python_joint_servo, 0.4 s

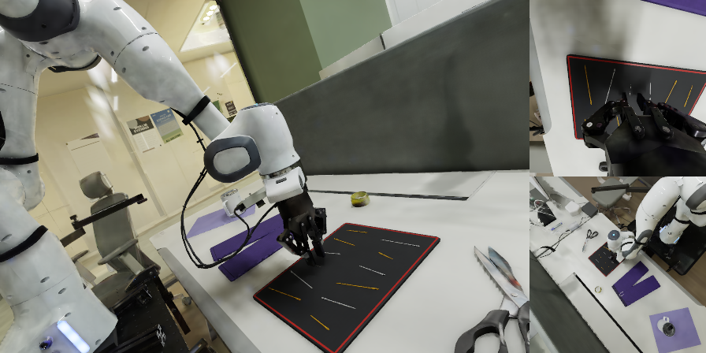R joints -13 30 -9 -132 17 161 47, 465 -215 34, 1 0 -100, 100 9 1, 30. Camera 167 -677 353, 48 86 -20, 77 -52 -37
arm.servo_j([-0.226, 0.532, -0.161, -2.311, 0.305, 2.817, 0.817])
arm.gripper.move(0.030)

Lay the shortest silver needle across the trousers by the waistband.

arm.servo_j([-0.224, 0.537, -0.162, -2.304, 0.304, 2.811, 0.825])
